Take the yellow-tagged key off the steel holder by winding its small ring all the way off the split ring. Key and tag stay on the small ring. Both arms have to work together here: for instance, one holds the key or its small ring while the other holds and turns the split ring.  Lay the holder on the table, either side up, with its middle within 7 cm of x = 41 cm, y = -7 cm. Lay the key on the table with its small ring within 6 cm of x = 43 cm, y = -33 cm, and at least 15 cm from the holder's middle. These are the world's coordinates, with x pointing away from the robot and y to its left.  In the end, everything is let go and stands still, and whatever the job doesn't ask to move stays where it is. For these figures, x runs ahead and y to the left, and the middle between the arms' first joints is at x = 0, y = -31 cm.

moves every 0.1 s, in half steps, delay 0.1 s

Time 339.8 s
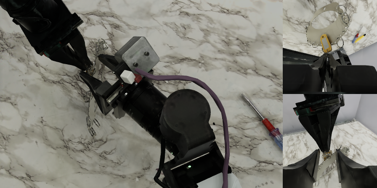C568 R475639322427495568568497573034 L474642324533594501578471555002

R488556507485498495500
R492554506488498496500
R495558504487498495500
R497558503487498495500
R497558503487498495500
R497556503488498496500
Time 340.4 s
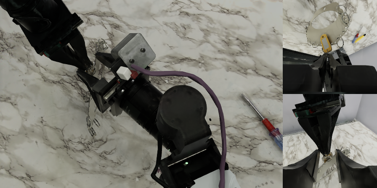C568 R474640323426497568568498574034 L474642324533594501578471555002

R497552503488498496500
R498534501490498498500
R500510500
R500494500
R501490502
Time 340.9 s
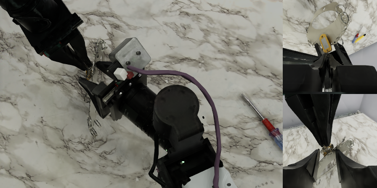C568 R474647323426502567567501574034 L474642324533594501578471555002

R501488502
R503490501
R503492501
R503494501
R503492501
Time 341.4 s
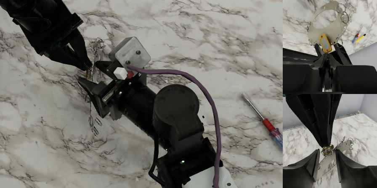C568 R473647323426502567567501574034 L474642324533594501578472555002

R503494501
R502494499
R500494500
R500494500
R501494497503502501494
R500494496503502501494
R501494497503502501492
R503494497503502501495
R503494497
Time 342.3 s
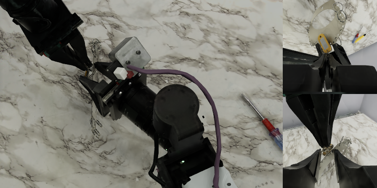C568 R473647323426502567567501574026 L474642324533594501578472555002

R503494497
R503494497
R503496497
R503496497
R501498497
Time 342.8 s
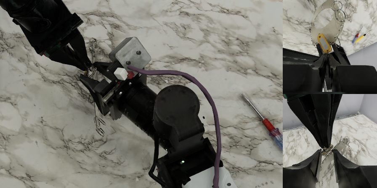C568 R473646323426501567567500574025 L474642324533594501578472555002

R501498497
hold
hold
R500500500500500500488
R500502500500500500488
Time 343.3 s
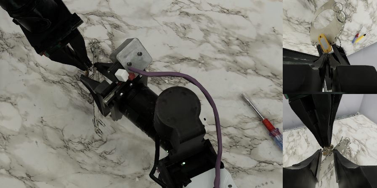C568 R474646323426500567567500574024 L474642324533594501578472555002

R500502500500500500489
R500502500499500498490
R500502500499500498490
hold
hold
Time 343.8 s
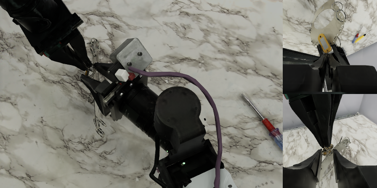C568 R474646323426500567567500574023 L474642324533594501578472555002

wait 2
R500502500494504502490
R500502500488510507490
R503502501483516511490
R503502501480520515490
R504502500479520517490
R505502502479520517490
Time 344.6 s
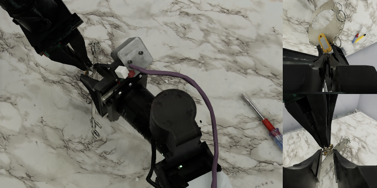C568 R474646323431502572572508569023 L474642324533594501578472555002

R505502502480520519490
R505502502480522519490
R508502503480522519490
R508502503479522522490
R508502503481522521490
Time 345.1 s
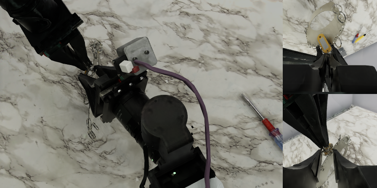C568 R474646323439504579578522559023 L474642324533594501578472555002

R510502502481524521490
R510502504481524521490
R512504504481524523490
R512504502485518517490
R512504502492512512490
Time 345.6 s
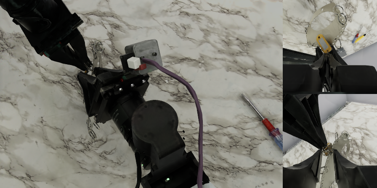C568 R474645323449505586581537546023 L474642324533594501578471555002

R511504500494508507490
R508506499495504504490
R507504497
R507506497
R507506497
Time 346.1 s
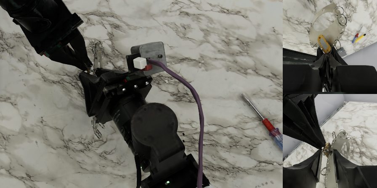C568 R475645322451505587581539544023 L474642324534594501578471555002

R506508498
R506508500
R504508500 L499502503
R504508500 L499502503
R504508500
R504508500
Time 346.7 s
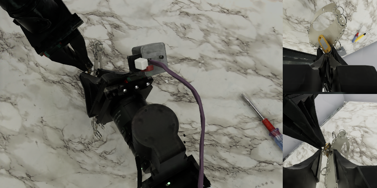C568 R475645322451505587581540544023 L474642323534594500578471555002

R504508500
R504508500
R503508501
R501508502
R500506500
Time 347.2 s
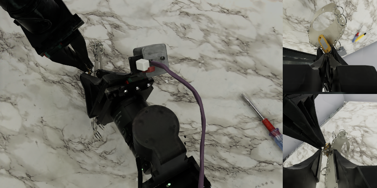C568 R476645322451505587581540543023 L475642323534594500579472555002

R500506500
R500506500
R500506500
R500506500
R501506502
R501506502
R500506500
R500506500
R501506497
R503504497
R504504494
R506506493
R507504491
R504504490
R505502491 L497498503
R503502492 L496498506
R501502493 L496498506
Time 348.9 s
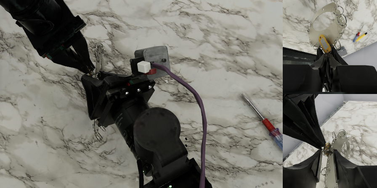C568 R476645321451505587581540543023 L475642322534594500579472554002

R502504495 L496498506
R502502495 L496498506
R502502495 L496498506
R500504496 L496498506
R501504497 L495500509
R499504498 L495500509
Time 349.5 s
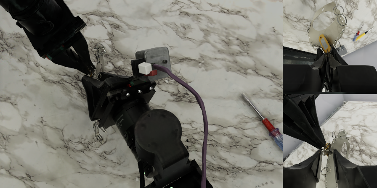C568 R476645320451505587581540543023 L475642322535594499579472555002

R499504498 L495500509
R499504498 L495500509
R499504498 L495500509
R500504500 L495500509
R502504499 L495500509
R499504498504500494490 L495500509
R499504498508500488490 L495500509
R499504498512500482490 L497500508
R500504500514500477490 L495500509
R502504499517502473490 L495500509
R502504499517502473490 L495500509
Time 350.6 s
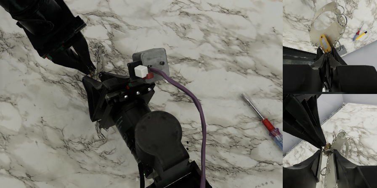C568 R477645320451503587583531546023 L476642322535594498579472555002

R502504499517502473490 L495500509
R500504500517502473490 L495500509
R500504500517502473490 L496500510
R500504500519502473490 L496500510
R500504500519502473490 L496500510
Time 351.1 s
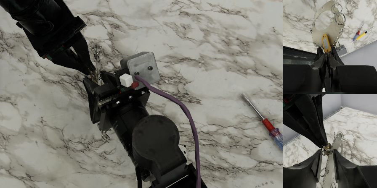C568 R476645320451502587586517549023 L475642322535594498579472555002

R500504500520502474490 L496500510
R501504502514504481490 L496500510505498502499
R501506502510504487490 L496500510505498502499
R499506503505504491490 L496500512505498502499
R499506503504504494490 L496500512505498502499
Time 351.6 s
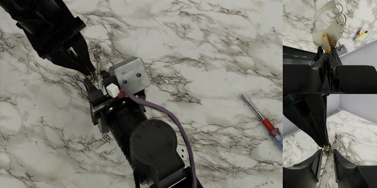C568 R477645320450501587587505550023 L475642321535594498579472555002

R499506503502504495490 L495500513505498502499
R499506503 L495500513505498502499
R499506503 L496500512505498502499
R499506503 L496500512505498502499
R499506503 L496500512505498502499
R499506503 L496500512505498502499
R499506503 L496500512505500502499
R499506503 L496500512505500502499
R499506503 L496500512505498502499
R499506503507502491490 L496500512505498502499
R499506503512502486490 L496500512505498502499
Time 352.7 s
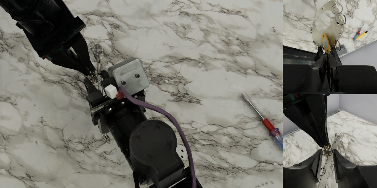C568 R477645320450501587587504550023 L475642321535594498579472555002

R498506501514502481490 L496500512507498501499
R496506502517502478490 L496500512505500502499
R496506502517502478490 L495500513505498502499
R496506502519502477490 L496500512507498501499
R494506502519502477490 L496500512505498502499
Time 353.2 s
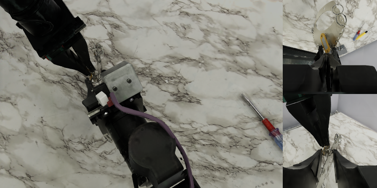C568 R477644320450499587586490550023 L475642321535594497579472555002

R494508502519502477490 L495500513505498502499
R494508502519502477490 L496500512507498501499
R492508501520502476490 L496500512507498501499
R492510501520502476490 L496500512507498501499
R493510503521502478490 L496500512507500501499
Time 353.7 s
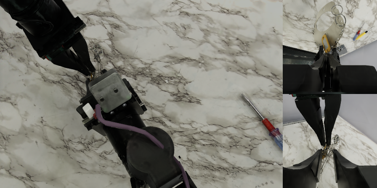C568 R477644319450498586584476549023 L475642321535594497579472555002

R491510504519502479490 L496500512507500501499
R491510504519502479490 L496500512505498502499
R491512504515502485490 L496500512505500502499
R492512506513502490490 L498500510505500502499
R492512506508502494490 L499500509505500502499
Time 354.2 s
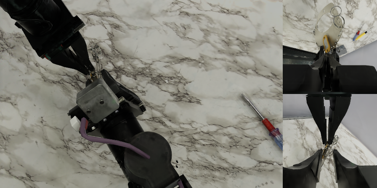C568 R477644319449496586580463546023 L475642322535594498579472555002

R492512506506502498490 L499500509505500502499
R492512506 L499500507
R492510506 L500500506
R493510505 L500498506
R493508503 L502498506
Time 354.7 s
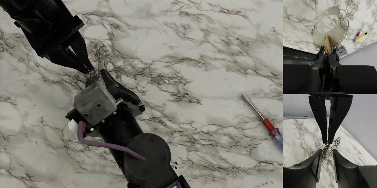C568 R476644319449495586580461546023 L475642322534594499579473555002

R495510504 L502498504
R495510504 L502498504
R499508507
R500506504
R500506504 L504496498
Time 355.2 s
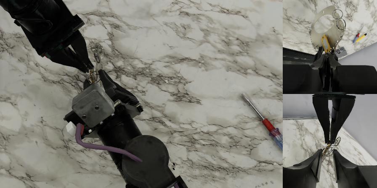C568 R476644319448494586580461545023 L474642323533594500579472555002

R502506504 L504496498
R502506504 L504496498
R502506504 L504496498
R502506504 L504498498
R501506502 L503498497
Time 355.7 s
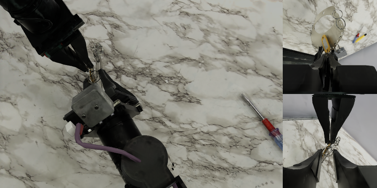C568 R476644319449493586581461545023 L474642323533594501579472555002

R500508500 L503500497
R500506500 L503500497
R500506500 L503500497
R500506500 L503500497
R500506500504500490490 L503500497
R499506498510500483490 L503500497
R497506499516500476490 L503500497
R497504497519500473490 L503500497
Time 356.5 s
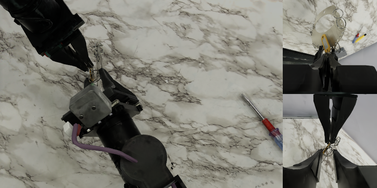C568 R476645320449494586578455543023 L474642324533594501579472555002

R496502495521500472490 L502498495
R496502495521498472490 L502498495
R495500493523498471490 L502496495
R493500494523498471490 L502498495
R492502492523496471490 L502498495
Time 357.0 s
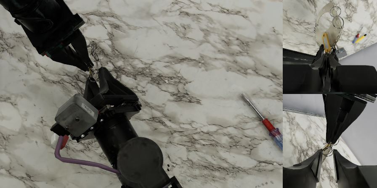C568 R476645320449493586568436535023 L474642324533594501579472555002

R492502492523496473490 L502498495
R492502490523496473490 L502498495
R491502489523494473490 L501498493
R491502489523494471490 L501498493
R490502487523494471490 L501498493
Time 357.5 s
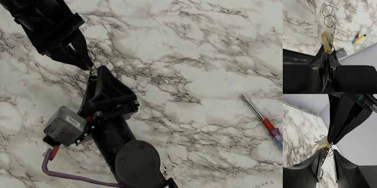C568 R476645321449492585556422526023 L474642324533594502579472555002

R490504487523494471490 L501498493
R490504487523492471490 L501498493
R488504488523492471490 L501498493
R488504488523492471490 L500498494
R491504489518492480490 L500498494
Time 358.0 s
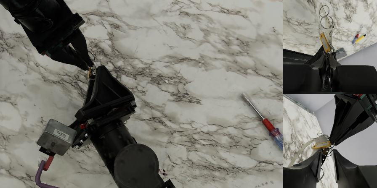C568 R476646320447491584542411517023 L474642324533594502579472555002

R491502489512492488490 L500498494
R491502489508492494490 L500498494
R491502489506492498490 L500498494
R491502489504492500490 L500498494
R491502489503492501490 L500498494
